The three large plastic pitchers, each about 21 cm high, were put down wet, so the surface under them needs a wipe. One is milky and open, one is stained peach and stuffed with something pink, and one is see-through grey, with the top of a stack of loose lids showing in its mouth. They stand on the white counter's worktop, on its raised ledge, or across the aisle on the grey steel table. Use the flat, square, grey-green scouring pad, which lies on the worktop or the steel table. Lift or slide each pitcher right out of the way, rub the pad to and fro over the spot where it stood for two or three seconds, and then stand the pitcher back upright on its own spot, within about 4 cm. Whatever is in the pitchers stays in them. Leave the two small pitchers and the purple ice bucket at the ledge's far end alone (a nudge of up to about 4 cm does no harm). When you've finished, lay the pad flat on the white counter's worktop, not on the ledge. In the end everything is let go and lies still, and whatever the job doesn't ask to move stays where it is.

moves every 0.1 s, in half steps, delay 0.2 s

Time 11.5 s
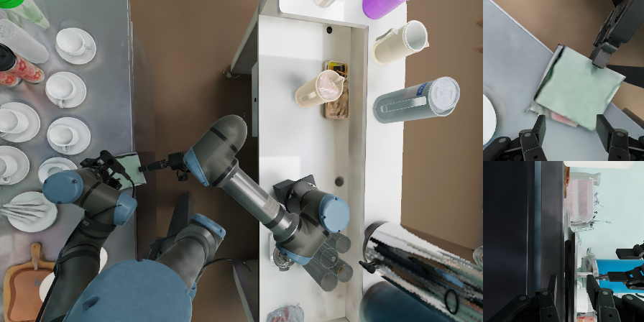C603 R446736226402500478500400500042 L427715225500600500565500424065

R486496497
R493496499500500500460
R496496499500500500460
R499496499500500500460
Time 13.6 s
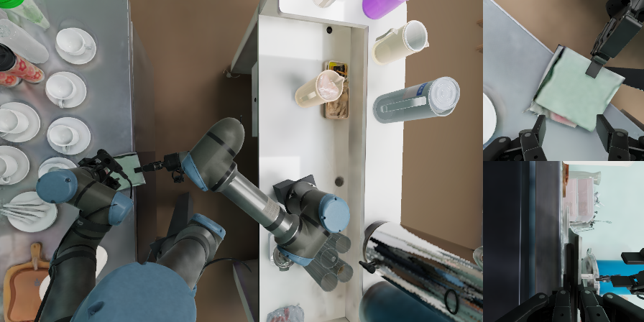C603 R443734225402500478500400500010 L427714225504600499567496426065

R548442512500500503490 L510442504483474460494
R562428515500504506490 L513428504481470455490
R566418513500506508490 L514420506476470450500
R565404509499510510490 L516414504475466446492
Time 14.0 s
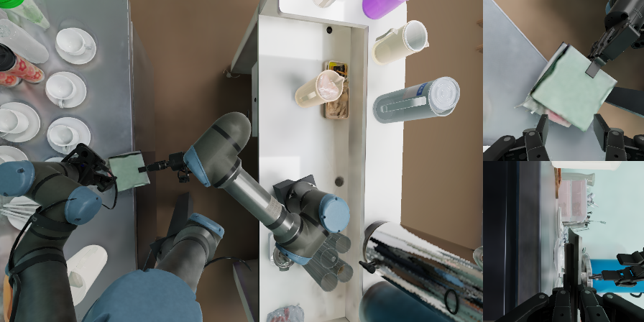C603 R450725227402499479501400500010 L429705226528596492573473438059

R561396507500512511490 L517412506475466443500
R555388507498514513490 L520410506475464443492
R552386507498514516490 L520410509475466443500
R547382505497514517490 L521410510474466442492
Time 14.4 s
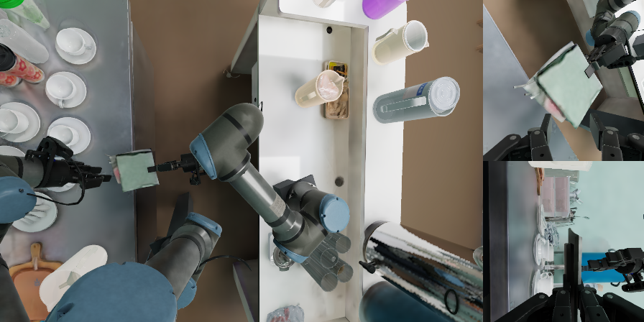C603 R462708228401493485507400500010 L432689226561578488569440460050

R544380502498514518490 L523412511474468442500
R538384502498514518490 L523418511474470445494
R534392500498512518490 L521422513475472449500
R525420500498510513490 L515442510482478462500
